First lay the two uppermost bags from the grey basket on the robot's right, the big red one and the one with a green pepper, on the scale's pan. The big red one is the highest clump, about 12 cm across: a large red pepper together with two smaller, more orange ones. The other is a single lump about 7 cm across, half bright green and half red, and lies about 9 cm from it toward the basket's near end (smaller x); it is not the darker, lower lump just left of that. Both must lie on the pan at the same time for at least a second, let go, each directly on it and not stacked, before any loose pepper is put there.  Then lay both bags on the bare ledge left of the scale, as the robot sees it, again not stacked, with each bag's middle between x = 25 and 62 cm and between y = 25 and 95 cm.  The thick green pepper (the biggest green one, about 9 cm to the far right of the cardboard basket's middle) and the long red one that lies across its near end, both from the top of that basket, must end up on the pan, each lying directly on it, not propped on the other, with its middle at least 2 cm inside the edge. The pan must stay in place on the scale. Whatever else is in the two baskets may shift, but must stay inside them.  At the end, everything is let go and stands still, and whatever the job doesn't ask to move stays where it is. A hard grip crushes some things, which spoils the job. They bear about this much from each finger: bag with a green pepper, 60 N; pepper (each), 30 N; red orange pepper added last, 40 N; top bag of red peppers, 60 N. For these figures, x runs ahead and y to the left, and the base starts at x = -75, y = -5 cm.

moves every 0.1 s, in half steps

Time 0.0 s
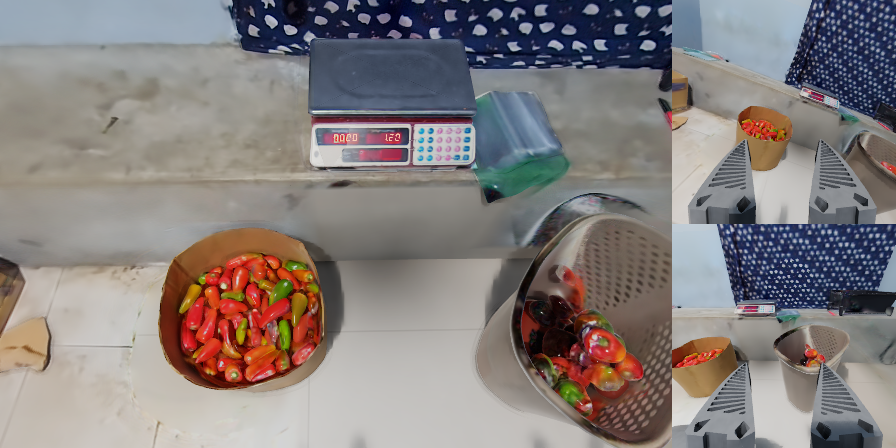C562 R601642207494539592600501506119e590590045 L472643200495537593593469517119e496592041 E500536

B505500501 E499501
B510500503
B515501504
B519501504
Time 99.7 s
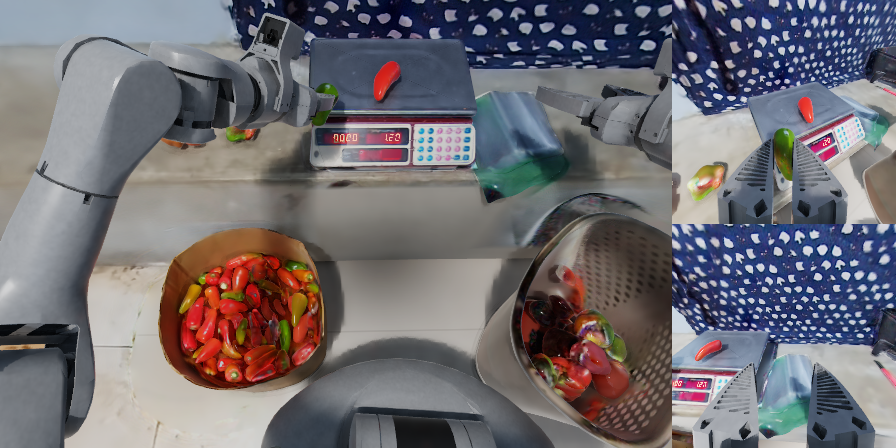C562 R595608369493553584600503507101e634599234 L491621378534566567590498457033e426573252 E500536

L526484565500494500500e545456548
L528486567500492502500e551452547
L524484575500490502500
L526490569500492502500
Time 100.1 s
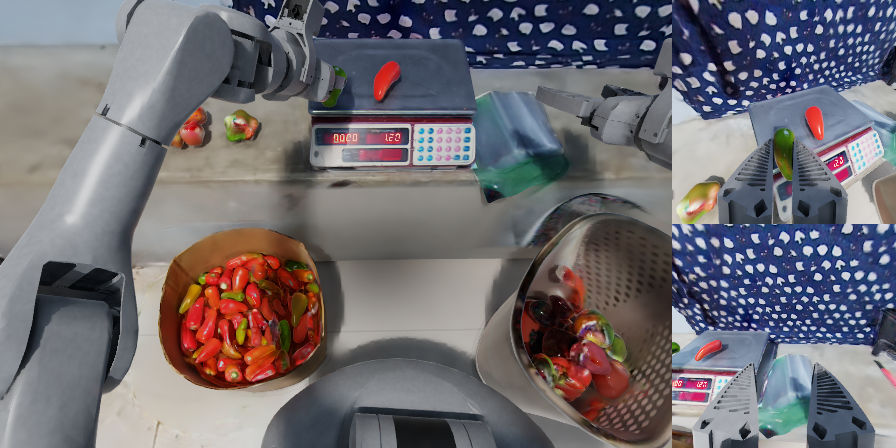C562 R595608369493553584600503507101e634599234 L496622391528569567592499462033e437565261 E500536

L525500557500494502500
L519508547500494502500
L516508537
L512506529500496500500
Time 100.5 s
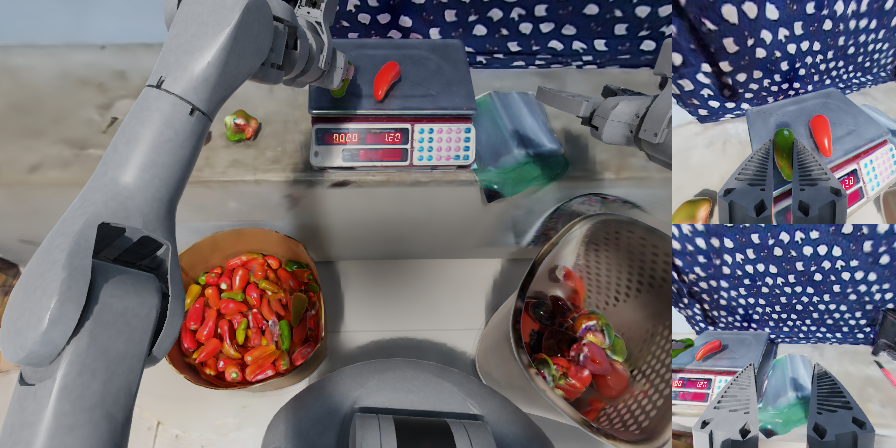C562 R595608369493553584600503507101e634599234 L499624399525570567594500465033e447561267 E500536

L507504526
L507506516
L503508510
L498512506
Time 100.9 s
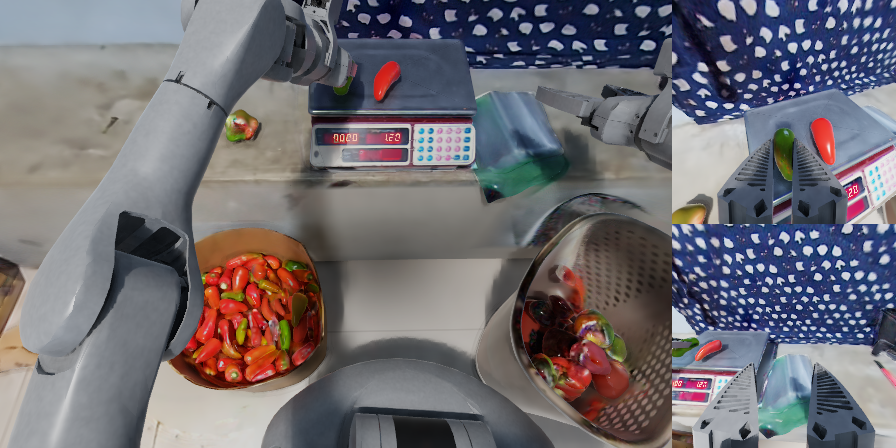C562 R595608369493553584600503507101e634599234 L500626401525570567594500466033e450559268 E500536

L496514504
L498512504
L498512504e506494502
L498512504
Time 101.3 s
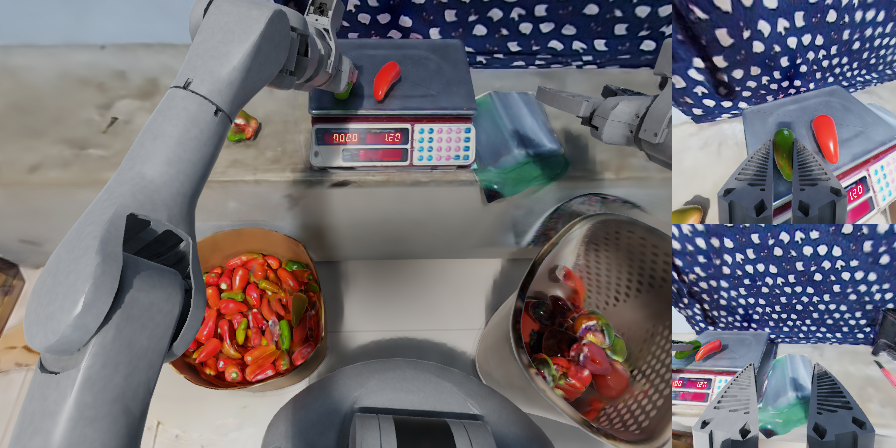C562 R595608369493553584600503507101e634599234 L501629402524570567594501465033e451560268 E500536

L494500504
L496500502
L496500502
L496500502
L496500502
L496500502
L496500502
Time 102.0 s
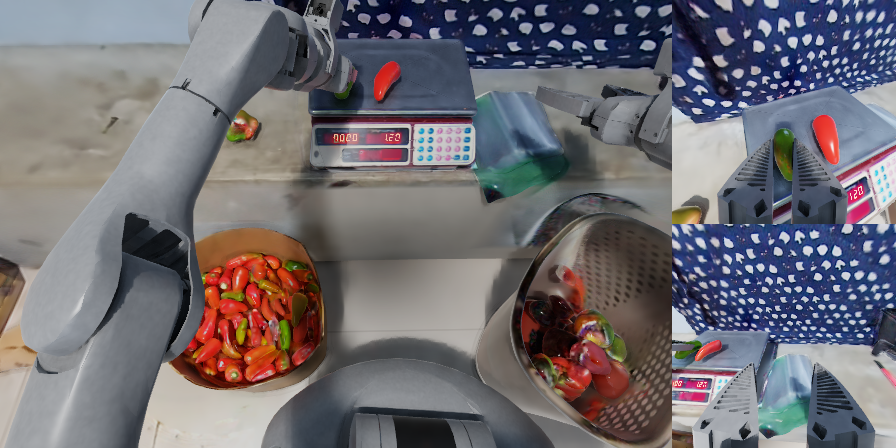C562 R595608369493553584600503507101e634599234 L501629402525570568594500465033e451559268 E500536

L496500502
L496498502
hold
hold
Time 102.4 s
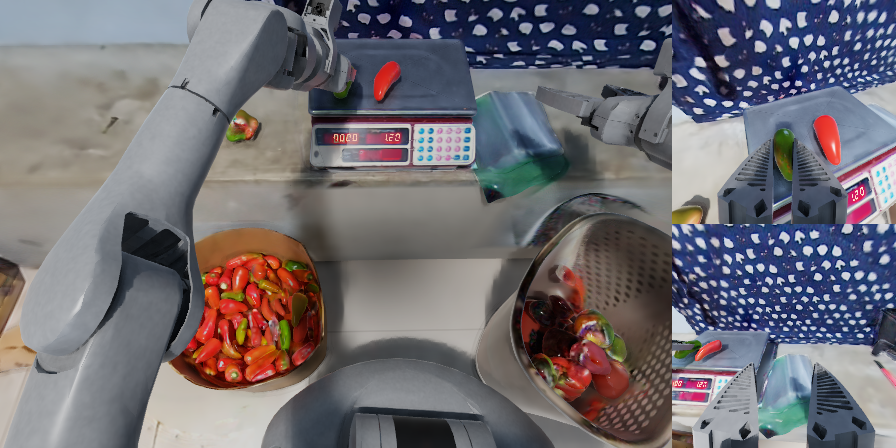C562 R595608369493553584600503507101e634599234 L500629402524569568594500466033e451559268 E500536

hold
hold
L500500500498500500524
L500500500498500500524
L504500500500500500514
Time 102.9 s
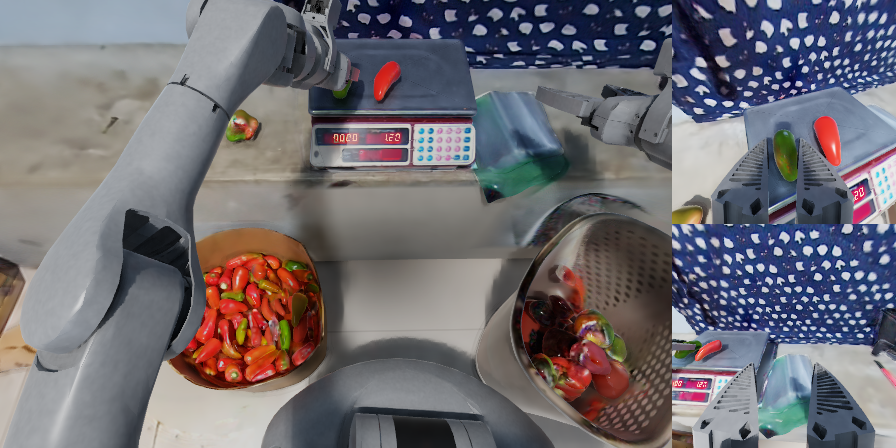C562 R595608369493553584600503507101e634599234 L500629402524570568594500466055e452559269 E500536

L502504498
L500504498
hold
hold
L491466476504500500500
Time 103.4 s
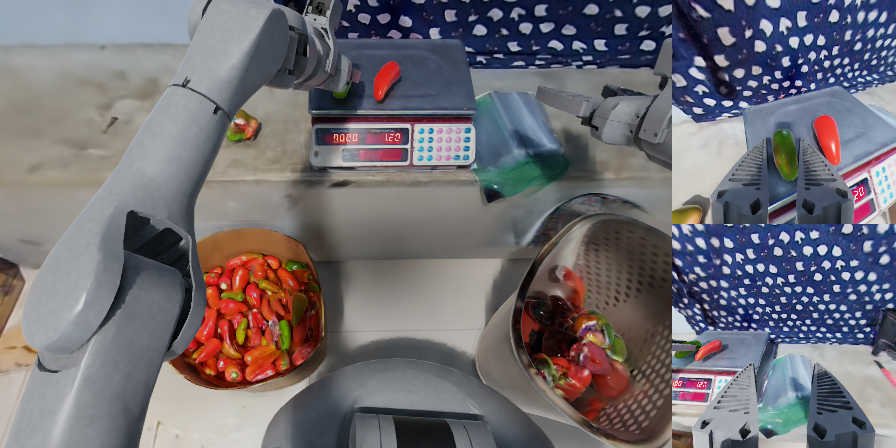C562 R595608369493553584600503507101e634599234 L500627402524569568594500466056e449560267 E500536

L482432455508500498500
L477428443514500495500
L475434441520500493500
L477444443526502493500
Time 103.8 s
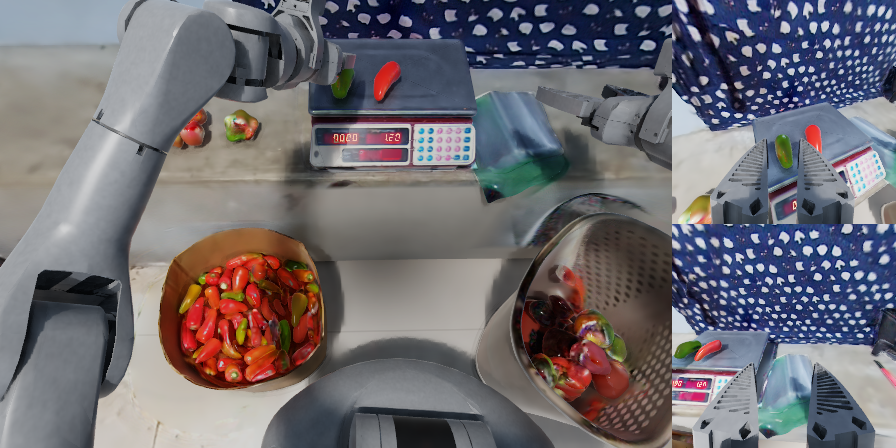C562 R595608369493553584600503507101e634599234 L497610392527558576594500466056e433568258 E500536

L477448447528500490500
L488478467516500495500
L497508486
L502504498
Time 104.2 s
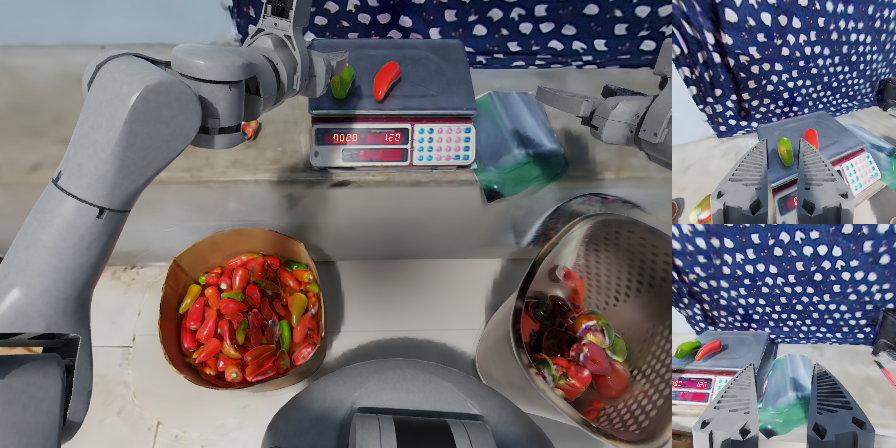C562 R595608369493553584600503507101e633599234 L494605387529550582594501466056e424574250 E500536

hold
hold
hold
hold
hold
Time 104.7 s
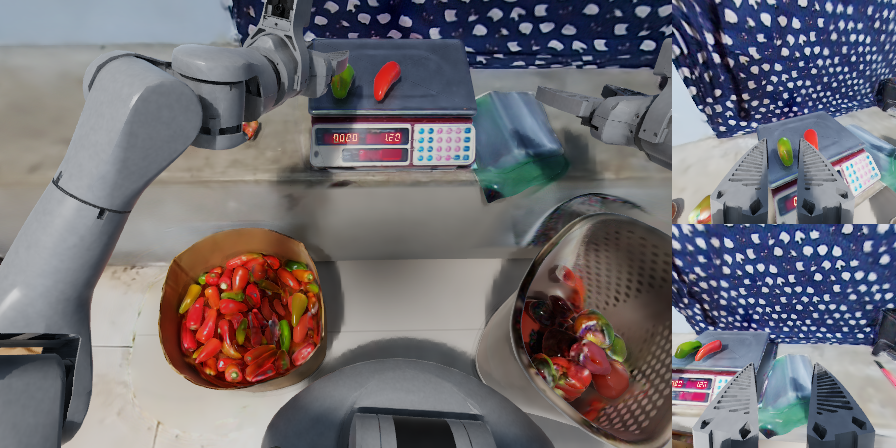C562 R595608369493553584600503507101e633599234 L494605387529550582594501466056e424574250 E500536

hold
hold
hold
hold
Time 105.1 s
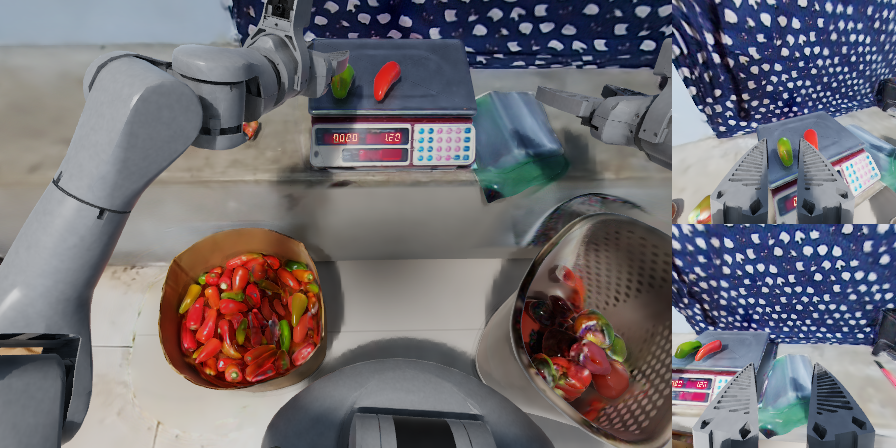C562 R595608369493553584600503507101e633599234 L494605387529550582594501466056e424574250 E500536

hold
hold
hold
hold
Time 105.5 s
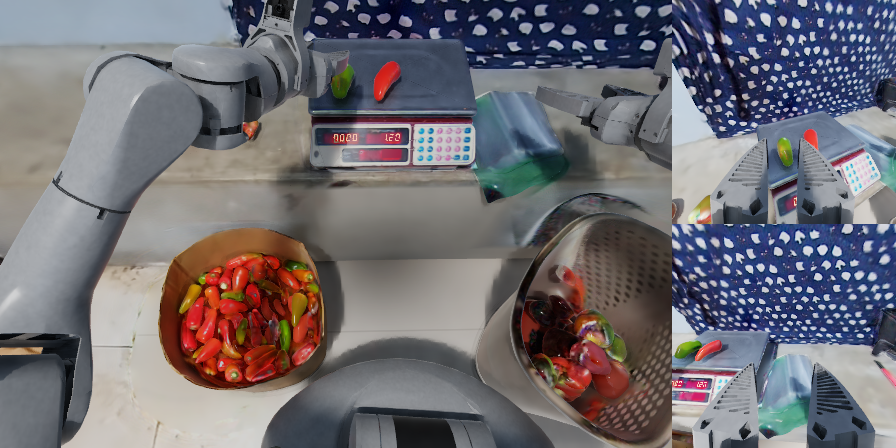C562 R595608369493553584600503507101e633599234 L494605387529550582594501466056e424574250 E500536

hold
hold
hold
hold
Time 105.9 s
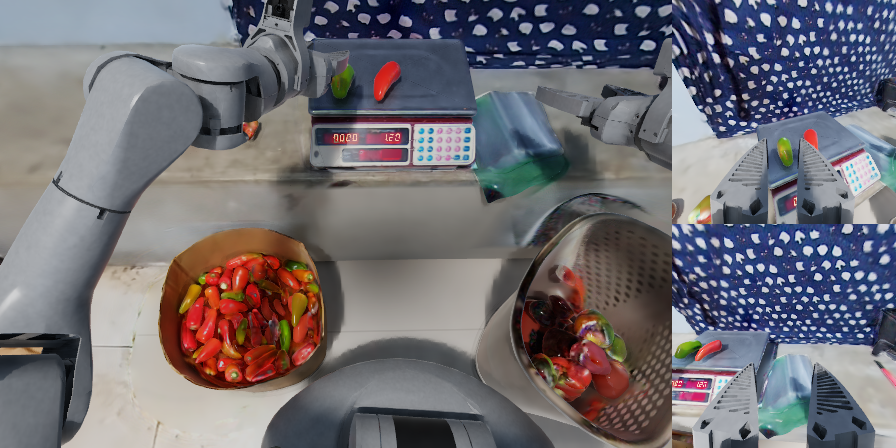C562 R595608369493553584600503507101e633599234 L494605387529550582594501466056e424574250 E500536

done
